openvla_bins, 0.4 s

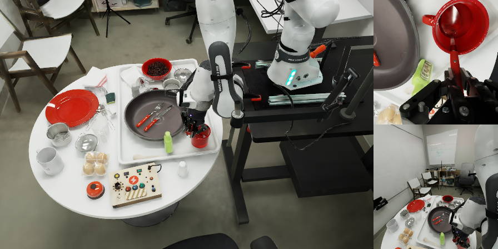R 15 39 1189, -19 70 69, 76 55 -35, 17. Camera 1072, -1 -63 -78

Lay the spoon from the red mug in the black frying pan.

129 116 106 137 132 125 1
